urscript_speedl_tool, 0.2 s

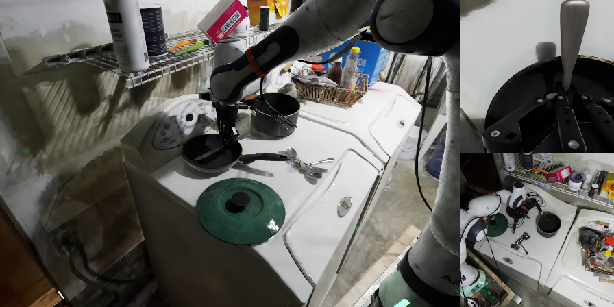R -3 518 769, 0 100 0, 47 0 -88, 9. Camera 548, 1 58 81, 100 -2 0

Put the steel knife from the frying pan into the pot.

speedl(in_tool([0.002, -0.001, -0.043, 0.00, 0.00, 0.00]), a=5)
rq_move(255)
